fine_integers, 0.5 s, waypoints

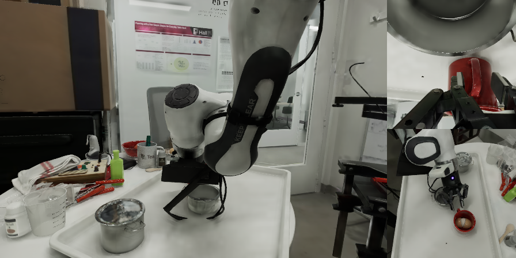R 602 -109 65, 18 -63 -75, 96 28 0, 40. Camera 350 485 331, 39 -90 -18, -92 -40 1
60198,-10862,6536,15046,20101,-5700,4009

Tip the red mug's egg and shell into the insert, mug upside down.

60442,-11651,5404,14854,20024,-5643,4016
